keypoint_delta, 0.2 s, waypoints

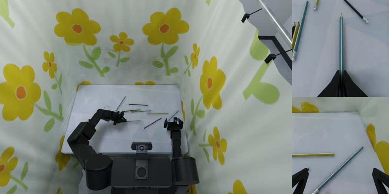R 229 1196 544, 1 37 93, 100 1 -1, 99. L -160 1235 549, 78 63 2, 4 -2 -100, 6. Camera 1269, 1 84 54, 100 -1 0

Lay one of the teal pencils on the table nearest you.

R500498501505500500496500500 L487499503500501504501500491
